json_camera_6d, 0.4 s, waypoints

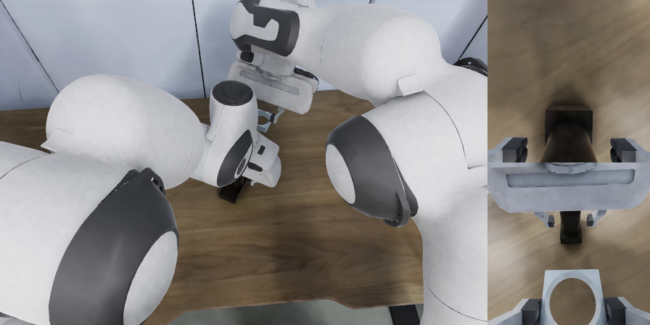R 45 -116 882, -22 84 49, -91 -36 22, 45. L -17 27 866, 0 51 86, 91 36 -22, 63. Camera 803, 0 -51 -86
{"right": {"position": [0.045, -0.116, 0.882], "rotation": [-0.364, 0.400, -0.841, -0.906, -0.362, 0.220], "gripper": 0.045}, "left": {"position": [-0.017, 0.027, 0.866], "rotation": [0.424, -0.777, 0.465, 0.906, 0.361, -0.222], "gripper": 0.063}}

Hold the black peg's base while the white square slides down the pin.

{"right": {"position": [0.041, -0.110, 0.879], "rotation": [-0.365, 0.404, -0.839, -0.905, -0.364, 0.219], "gripper": 0.032}, "left": {"position": [-0.027, 0.042, 0.852], "rotation": [0.421, -0.844, 0.333, 0.905, 0.365, -0.218], "gripper": 0.065}}
